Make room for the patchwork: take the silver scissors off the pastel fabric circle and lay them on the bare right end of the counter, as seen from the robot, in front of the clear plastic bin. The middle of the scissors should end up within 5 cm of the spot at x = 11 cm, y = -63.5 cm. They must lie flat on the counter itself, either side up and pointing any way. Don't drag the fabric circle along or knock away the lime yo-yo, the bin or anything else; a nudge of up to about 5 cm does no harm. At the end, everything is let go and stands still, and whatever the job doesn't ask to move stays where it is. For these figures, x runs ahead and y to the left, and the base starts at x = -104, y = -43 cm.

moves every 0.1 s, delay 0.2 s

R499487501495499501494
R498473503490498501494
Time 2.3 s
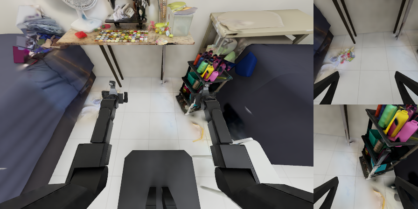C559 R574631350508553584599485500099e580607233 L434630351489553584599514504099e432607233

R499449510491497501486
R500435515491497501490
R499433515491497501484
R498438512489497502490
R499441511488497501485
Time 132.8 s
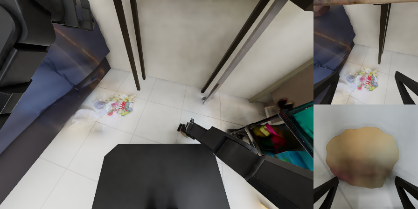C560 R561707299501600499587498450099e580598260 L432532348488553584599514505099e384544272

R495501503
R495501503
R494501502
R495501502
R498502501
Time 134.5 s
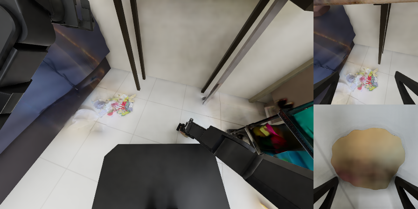C560 R559707300501600500587499450099e579598260 L432532348488553584599514505099e384544272

R500503498
R500503499
R499503499
R499502499
R499503498
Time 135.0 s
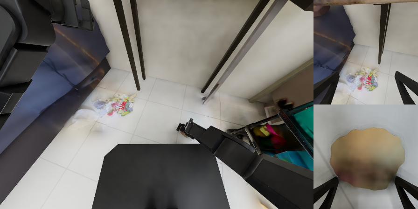C560 R560708300501600500587499450099e579598261 L432532348488553584599514505099e384544272

R499502499
R499502499
R499502499
R499502500
R499502500
R499502499
R499502499
R499502499
R499502499
R499502500
R499502500
R499503499
R499503499
R499503499
R499503498
R499503498
R499503498
R500503499
R499503499
R499503498
R500503498
R499503499
R500503499
R499503498
R499503498
R499503498
R499503499500500501500
R499503499
R500503499
R500503500
R500503500
R500503500
R500503500
R500503500
R500503500
R500503500
R500503500
R500503500
R500503499
R500503499
R500502500
R500502501
R500502501
R500502500
R500502500
R500502501
R500502501
R500502500
R500502500
R500502500
R500502500
R500502501
R500502501
R500502501
R500502500
R500502500
R500502501
R500502501
R500502500
R500503500
R500503500500500499500
R500502500
R500503500
R499503499
R500503498
R500504498
R500503499
R500503498
R500503498
R500503499
R499503500
R500503499
R500504498
R500504498500500500496
R500504498
R500504498500500499495
R499501500500500500494
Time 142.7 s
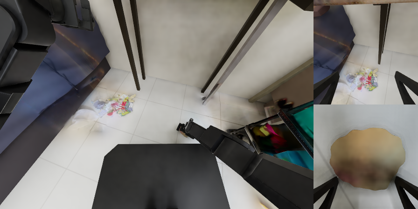C560 R559708300500600500587500450098e579598261 L432532348488553584599514505099e384544272

R499501499500500500495
hold
hold
hold
hold
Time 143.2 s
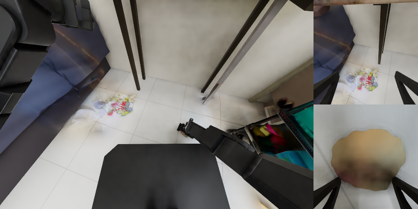C560 R559708301500600500587500450090e578598261 L432532348488553584599514505099e384544272

R501501499500500500495
R501501499500500500495
hold
R499502499
R499502499
R501501499
R501501499500500500495
R499502499500500500495
hold
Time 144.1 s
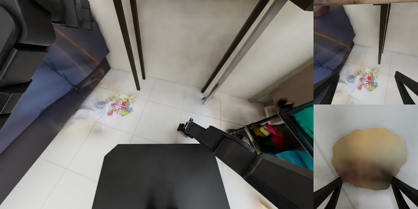C560 R559708300500600500587500450084e578598261 L432532348488553584599514505099e384544272

hold
R502501500
hold
R500501500500500500495
R500501500500500500495
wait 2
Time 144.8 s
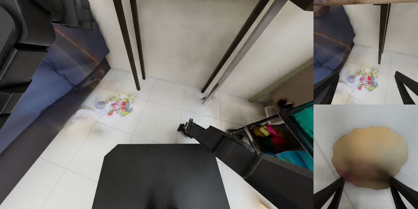C560 R559708300500600500587500450077e578598261 L432532348488553584599514505099e384544272

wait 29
R500502500
R500502500
R500502500
R500502500
R499502500
R498502501
R499502500
R501502500
R502502500
R502502500
R501502500
R501502500
R501502500
R502502500
R502502500
R502502500
R501502500
R501502500
R501502500500500500490
R502502501500500500490
R501502500500500500494
hold
hold
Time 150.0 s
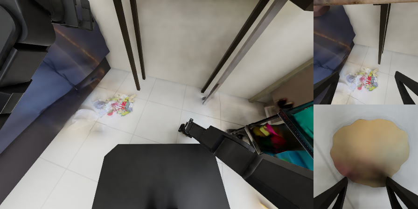C560 R559708300500600500587500450066e579598261 L432532348488553584599514505099e384544272

hold
R500502501500500500490
R500502501500500500490
R500502501500500500494
hold
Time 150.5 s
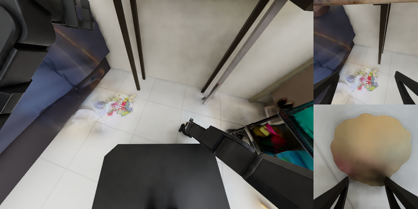C560 R559708300500600500587500450059e579598261 L432532348488553584599514505099e384544272

hold
hold
R499501500500500500489
R499502500500500500489
R499502500500500500495
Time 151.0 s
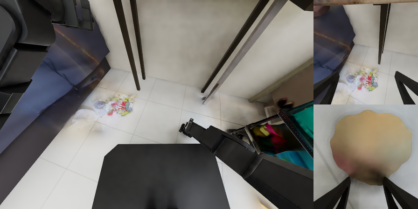C560 R560708300500600500587500450054e579598261 L432532348488553584599514505099e384544272

R498502500
R498502500
R498502500
R498502500500500500496
R499502500
R498502500
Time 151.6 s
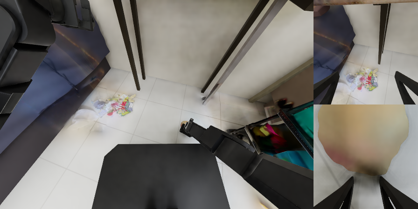C560 R560708300501600500587500450045e579598261 L432532348488553584599514505099e384544272

R498501499
hold
R497501500
R498501500
R498501500
R498501500
hold
R498501499
hold
hold
R499501499
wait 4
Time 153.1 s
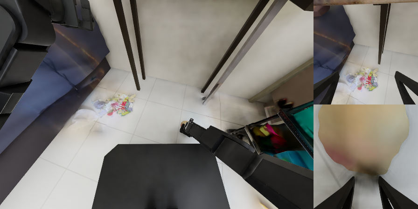C560 R560708300501600500587500450041e579598261 L432532348488553584599514505099e384544272

R501497501500493500500
R501493502500485500500
R506491507501480499504
R512492509501481498500
R512492514502481498506
R508491519503481499500
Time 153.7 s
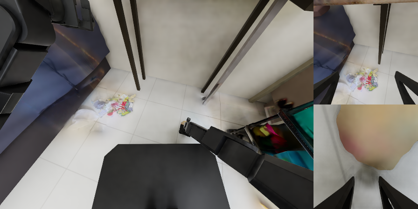C560 R557706299499600498595501469043e581597261 L432532348488553584599514505099e384544272

R508490525503481499505
R510491525502482498500
R513494523502482497505
R516497520502482497500
R519500518502483496505
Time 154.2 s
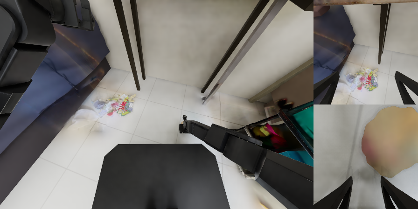C560 R555703303496600498600504503050e584593265 L432532348488553584599514505099e384544272

R520501517502485496500
R518500515501491496500
R515500515501489496500
R509501516502483498500
R507500515502490498500
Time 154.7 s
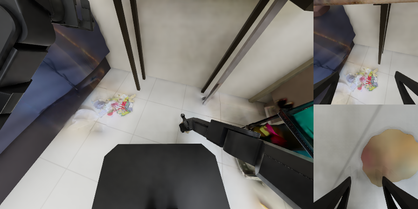C560 R559704307498600498595503530054e582591271 L432532348488553584599514505099e384544272

R508501514502491497506
R507503512502485498506
R508501512501490497500
R508498513502498497500
R507497512502500498500
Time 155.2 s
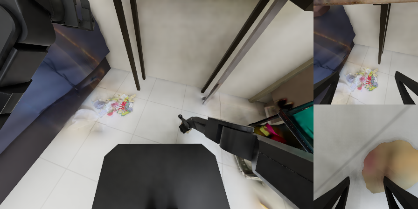C560 R559706308497600498585503552059e578589275 L432532348488553584599514505099e384544272

R506498510
R507498510
R506497510
R502497509
R501499505
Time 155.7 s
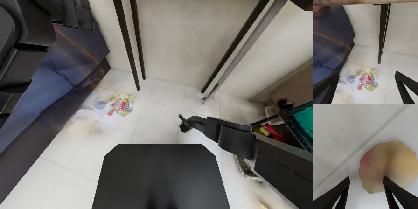C560 R560706309499600499585502552059e577589276 L432532348488553584599514505099e384544272

R502501502
hold
hold
hold
hold
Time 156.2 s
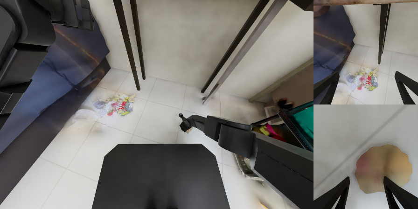C560 R561705311499600499585501553059e577588277 L432532348488553584599514505099e384544272

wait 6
R499501501504500501500
R498501502508500503500
R495503497508499506500
R502506492507500506500
R505509487502500503500
R505509487
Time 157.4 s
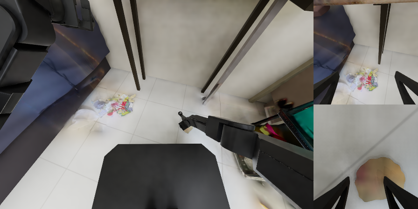C560 R559704316494599512584499554059e579588276 L432532348488553584599514505099e384544272

R504506493
R505506493
R501504494
R499504494
R499504494
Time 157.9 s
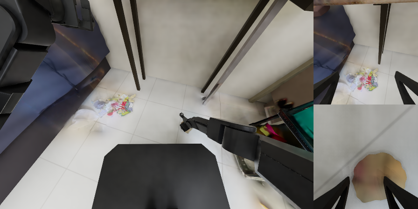C560 R561705314493599514584499554059e580589275 L432532348488553584599514505099e384544272

R499504494
R499504494
R499504494
R499503496
R499502499
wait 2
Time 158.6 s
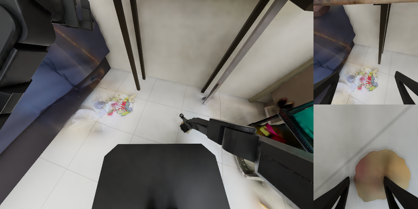C560 R561706312493599513584499554059e580589274 L432532348488553584599514505099e384544272

hold
hold
R501502500
R501502500
R501502500
R501502501
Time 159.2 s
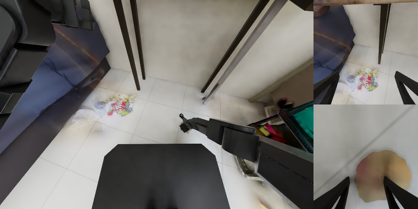C560 R560706312492599513584500554059e580590274 L432532348488553584599514505099e384544272

R501503500
R501502501
R500502501
R501502501
R500502501
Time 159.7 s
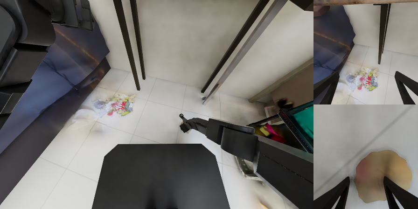C560 R560706312493599513585499553059e579590274 L432532348488553584599514505099e384544272

R500502502
R500502501
R500502501
R500502501
R500500500
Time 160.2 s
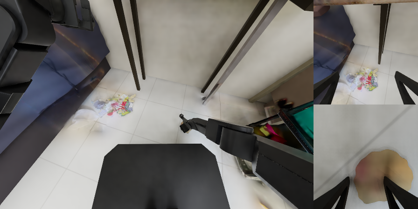C560 R560707312493599513585500553059e578590274 L432532348488553584599514505099e384544272

R500500500
hold
hold
hold
hold
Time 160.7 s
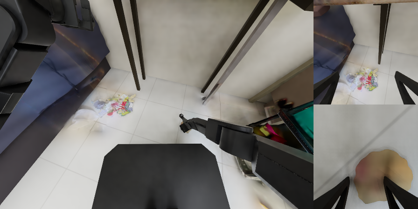C560 R560707312493599513585499553059e578590274 L432532348488553584599514505099e384544272

hold
R501501500
R503502500
R503502500
R503502500
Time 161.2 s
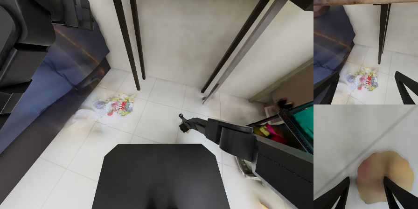C560 R559707313492599513584500554059e578590274 L432532348488553584599514505099e384544272

R502502500
R502502500
R502502500
R501502500
R500502500
R499502500
hold
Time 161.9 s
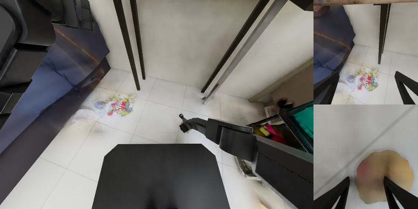C560 R560707312492599513585500553059e578590274 L432532348488553584599514505099e384544272

hold
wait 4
R499501500500500500491
R499501500500500500491
R498501500500500501495
R498501500
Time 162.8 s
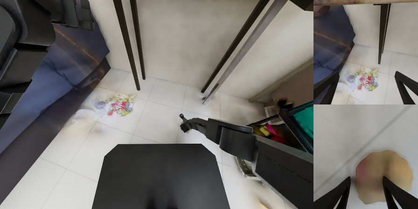C560 R561707313493599513585499553053e578590274 L432532348488553584599514505099e384544272

hold
hold
R499501500500500500490
R499501500500500500490
R498502500500500500484
R498502500500500501491
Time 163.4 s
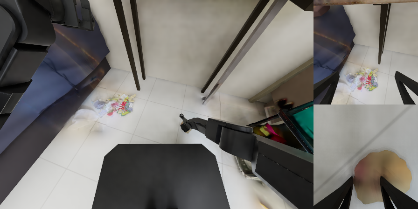C560 R561707313492599513585500553043e577590275 L432532348488553584599514505099e384544272

R499502500
hold
hold
hold
hold
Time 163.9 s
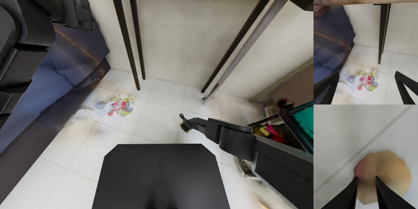C560 R561707313492599513585500553031e577590275 L432532348488553584599514505099e384544272

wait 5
R499501500500500500490
R499501500500500500490
R498502499500500500494
R498502499
R497501499
R498501499
R500502499500499500490
